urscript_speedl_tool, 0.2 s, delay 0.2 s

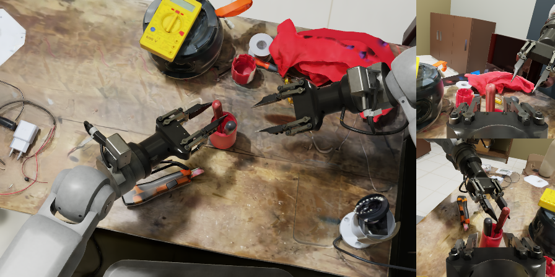R 93 972 332, -82 58 -4, -16 -14 98, 45. L 15 993 353, 76 26 59, 64 -16 -75, 36. Camera 1116, 0 96 29, 100 0 0

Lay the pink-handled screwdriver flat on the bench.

speedl(in_tool([0.000, 0.000, 0.000, 0.00, 0.00, 0.00]), a=5) # right
rq_move(126) # right
speedl(in_tool([-0.001, -0.002, 0.000, 0.00, 0.00, 0.00]), a=5) # left
rq_move(255) # left
